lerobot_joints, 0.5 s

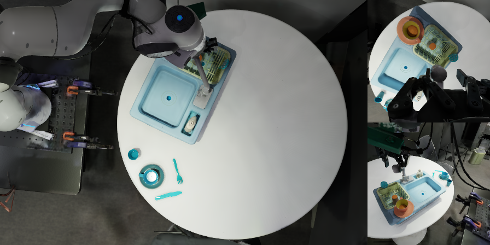R joints 46 13 -30 -110 6 132 90, 619 190 278, 18 1 -98, 95 24 17, 60. Camera 591 -130 1516, 0 7 -100, 100 7 0
{"j1.pos": 46.0, "j2.pos": 13.4, "j3.pos": -30.1, "j4.pos": -110.0, "j5.pos": 6.2, "j6.pos": 131.6, "j7.pos": 90.1, "grip.pos": 71}

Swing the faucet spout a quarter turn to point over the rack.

{"j1.pos": 44.8, "j2.pos": 22.2, "j3.pos": -31.5, "j4.pos": -98.9, "j5.pos": 12.7, "j6.pos": 127.7, "j7.pos": 104.5, "grip.pos": 71}
